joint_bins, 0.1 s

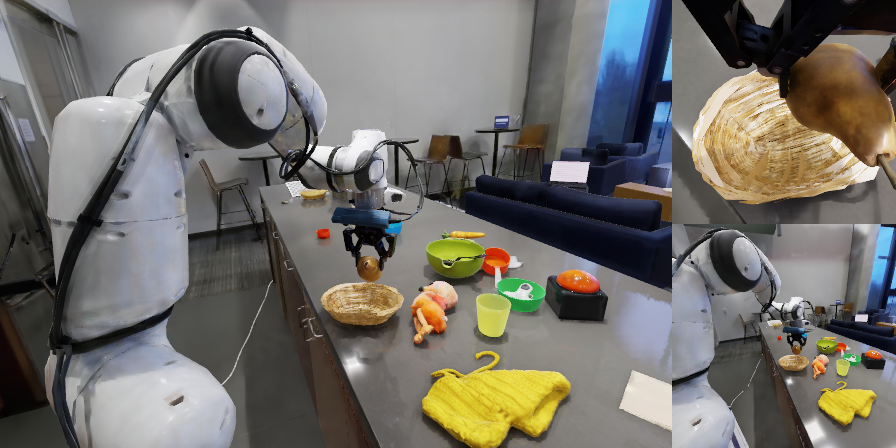R joints 10 12 5 -111 1 123 -5, 576 161 163, -2 3 -100, 33 -94 -3, 63. Camera -24 -357 552, 65 69 -32, 71 -70 -7

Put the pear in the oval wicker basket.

130 130 129 127 127 131 131 66
